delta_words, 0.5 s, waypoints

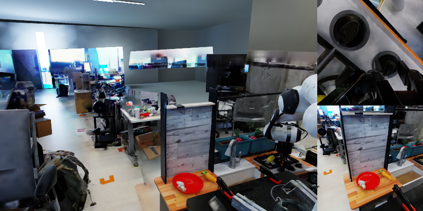R 812 690 1053, 1 100 -4, -45 -3 -89, 33. Camera 691, 0 24 97, 100 0 0

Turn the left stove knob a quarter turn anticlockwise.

R down 4 tipaway 2 ccw 3 open 18
